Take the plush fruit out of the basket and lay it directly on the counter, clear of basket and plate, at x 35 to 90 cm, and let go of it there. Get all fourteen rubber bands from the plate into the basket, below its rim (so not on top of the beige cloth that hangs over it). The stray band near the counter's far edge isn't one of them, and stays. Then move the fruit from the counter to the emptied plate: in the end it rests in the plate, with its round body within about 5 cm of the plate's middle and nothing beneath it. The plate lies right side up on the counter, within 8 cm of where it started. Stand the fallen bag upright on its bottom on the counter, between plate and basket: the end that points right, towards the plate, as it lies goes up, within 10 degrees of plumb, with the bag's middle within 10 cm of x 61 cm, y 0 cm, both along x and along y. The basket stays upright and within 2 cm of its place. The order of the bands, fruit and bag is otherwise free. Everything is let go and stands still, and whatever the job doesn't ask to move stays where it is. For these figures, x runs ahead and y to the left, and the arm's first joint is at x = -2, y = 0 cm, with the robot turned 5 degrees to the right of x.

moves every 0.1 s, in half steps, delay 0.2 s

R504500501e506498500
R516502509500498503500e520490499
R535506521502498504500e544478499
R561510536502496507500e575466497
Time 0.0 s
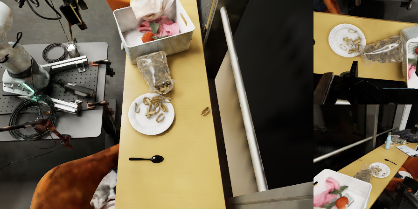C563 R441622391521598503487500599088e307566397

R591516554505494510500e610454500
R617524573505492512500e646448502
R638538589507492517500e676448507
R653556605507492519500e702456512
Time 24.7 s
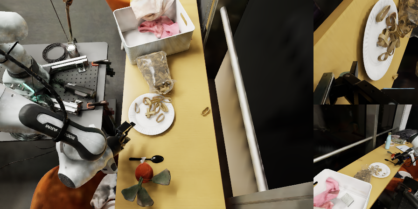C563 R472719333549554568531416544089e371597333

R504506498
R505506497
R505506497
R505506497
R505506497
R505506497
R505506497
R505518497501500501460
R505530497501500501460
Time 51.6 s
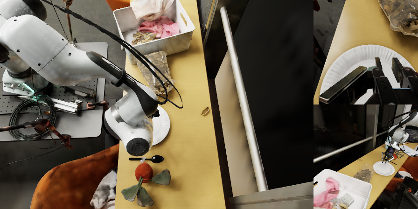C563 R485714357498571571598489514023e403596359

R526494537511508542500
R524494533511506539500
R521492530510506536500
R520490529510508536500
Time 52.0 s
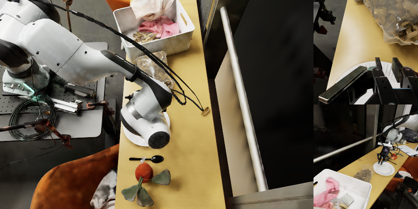C563 R490713365486566574599512507023e409604360

R517490520509504526500
R515490519508502524500
R514490518508502521500
R512488516508502521500
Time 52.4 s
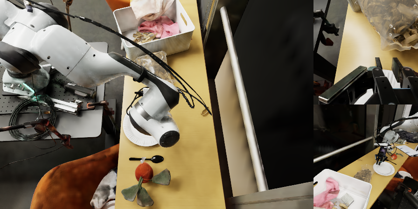C563 R492713370480561576596528503023e412611361

R512488519507502519500
R512488519507502519500
R511486521508502518500
R511486518508502518500
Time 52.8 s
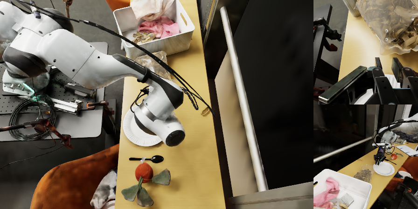C563 R494713372476559577593536501023e414616361

R508486512508502512500
R506486508507500507500
R503486505507500504500
R503484505507500504500
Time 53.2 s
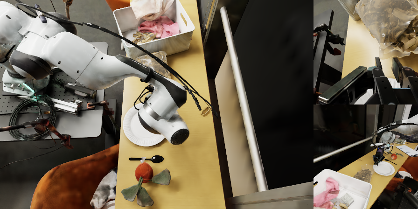C563 R495714374474557578591541500023e415619362

R500484506507498504500
R500484506509498502500
R503488505507500501500
R503492505
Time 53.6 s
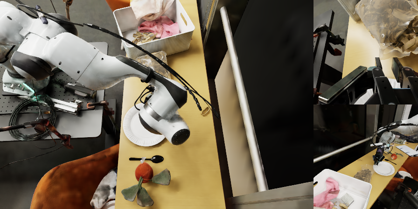C563 R495713374473557578591542501023e416620362

R503496503
hold
hold
hold
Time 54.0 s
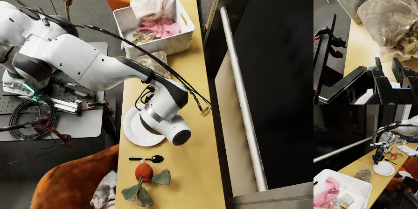C563 R495712374473555579591542502023e416621361

hold
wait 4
R492508515500496500525
R486520531500492500525
R481530542500490500523
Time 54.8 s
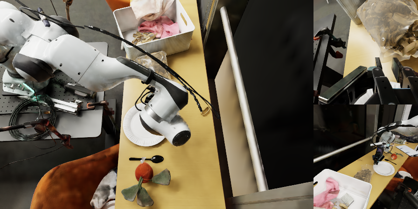C563 R495712374473554580591542502024e416622361

R476536551500486500514
R481532542499488499506
R483532533497488497500
R484530526497490495500
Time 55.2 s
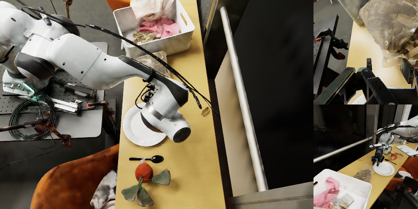C563 R493714379470553580590544505049e417622363

R486530522495490493500
R488528516495492493500
R489526515494492495500
R489526515494490495500
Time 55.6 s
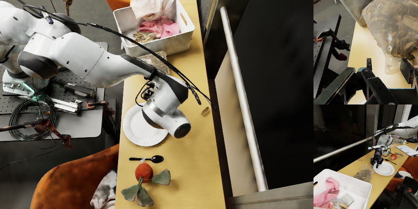C563 R492716383467551579589545508049e418622364

R488526516494490495500
R490528518495490493500
R488528519495490493500
R492526515495492493500
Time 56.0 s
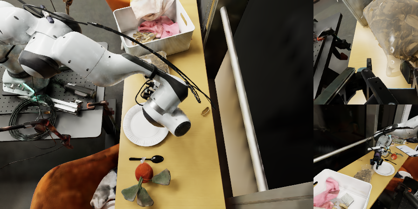C563 R491717385465551579589545510049e418622365

R493522510495494493500
R495520506494494492500
R496518504494494492500
R496516504495494493500
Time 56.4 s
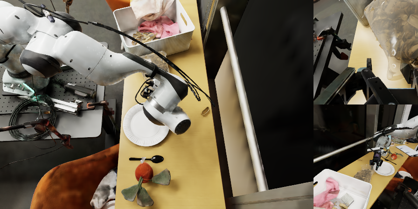C563 R490719387464551578589545511049e418622366

R496514504494494495500
R496510504496496496500
R496506502
hold
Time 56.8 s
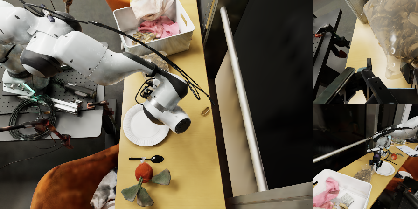C563 R490720387464553577589543512049e418622366

R496496499
R497496500
R499496499
hold
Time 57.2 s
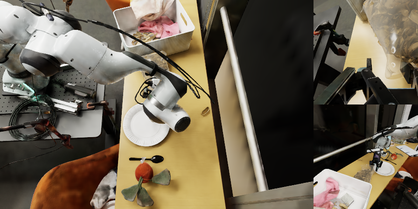C563 R490721387464554576590543512049e418621367

hold
hold
hold
R501500499500500500460
R501500499500500500460
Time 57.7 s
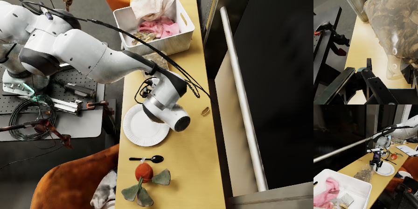C563 R489721387464554576590543512049e418621367

R501500499500500500460
R501500499500500500464
R501500499500500500473
R501500499500500500482
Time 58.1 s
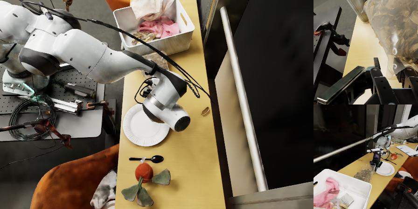C563 R489721387464554576590543512023e418621367

R501500499500500500488
R501500499500500500489
R501500499500500500489
hold
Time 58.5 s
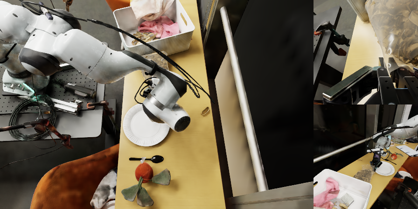C563 R489721387464554576590543513011e418619367

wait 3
R501472499491502498490
R501444496484502497490
R501414496473504494490
R496394499466504493490
R489388506456502493490
R481390512450498493490
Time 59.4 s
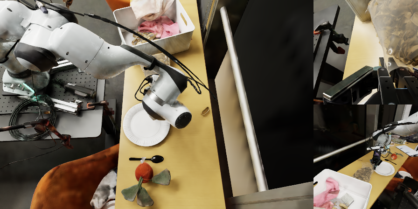C563 R492713385467562571591540508010e416611369

R476398518447496493490
R473406521446496492491
R470418524446498492491
R470426524447498490491
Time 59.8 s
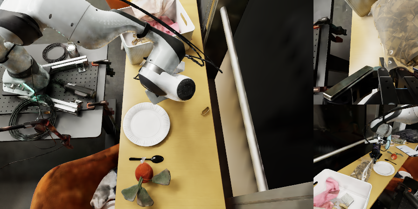C563 R493699385469579552593536501010e410594378

R469434526448498489491
R470440527448498489491
R472446528448500486491
R472452531448500486491
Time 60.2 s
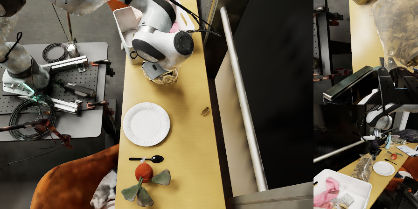C563 R493690388472591531595531495010e403582387

R471460533450498484491
R471466536450498484491
R471474536448498483491
R472478537449498482491
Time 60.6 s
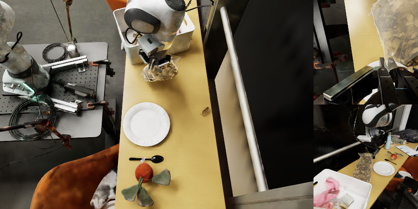C563 R491683392478597505597522491010e395573396

R472488540449498482491
R474494541451498480491
R475502542451500480491
R478506539455500481491
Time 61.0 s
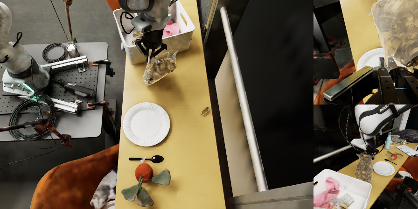C563 R489681397486596478599512489010e389569402

R480506531467500483491
R486508522474500487491
R489508512481502488491
R493510507484502491491
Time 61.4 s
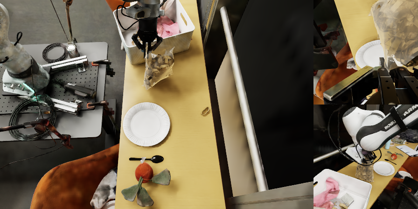C563 R486683404494589455599501489010e387568408

R495510506487502494491
R496514507488500495491
R498516509488500495491
R498518509488502495491
